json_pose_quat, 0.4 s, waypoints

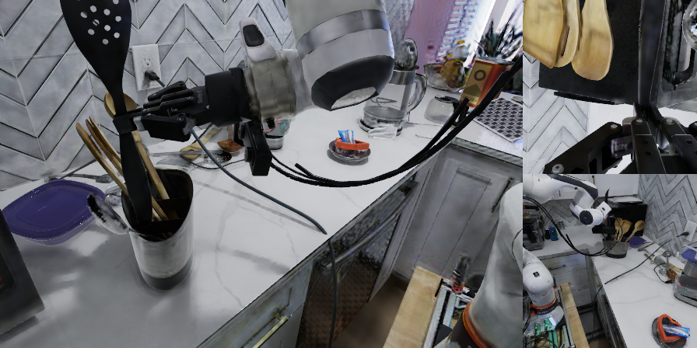R 521 294 310, 67 70 -24, -73 67 -9, 9. Camera 152 508 483, 48 -70 -53, -80 -60 6
{"arm": {"position": [0.521, 0.294, 0.310], "rotation": [0.579, -0.342, 0.708, 0.214], "gripper": 0.009}}

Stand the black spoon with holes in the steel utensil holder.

{"arm": {"position": [0.525, 0.289, 0.238], "rotation": [0.573, -0.348, 0.713, 0.203], "gripper": 0.000}}
